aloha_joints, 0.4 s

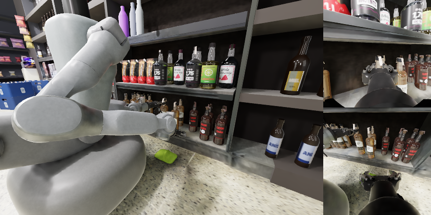R joints -107 76 56 114 8 -14 -32, 300 -342 127, 78 20 -59, 27 -96 3, 97. L joints 46 -76 25 -83 -18 -10 -31, 571 -87 246, 94 -34 1, -34 -94 0, 29. Camera -320 -655 517, 79 54 -29, 56 -83 0
[0.807, -1.320, 0.432, -1.450, -0.314, -0.180, -0.538, 0.30, -1.874, 1.328, 0.979, 1.996, 0.142, -0.249, -0.558, 1.00]

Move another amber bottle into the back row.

[0.840, -1.234, 0.396, -1.526, -0.351, -0.167, -0.535, 0.00, -1.874, 1.328, 0.979, 1.996, 0.142, -0.249, -0.558, 1.00]
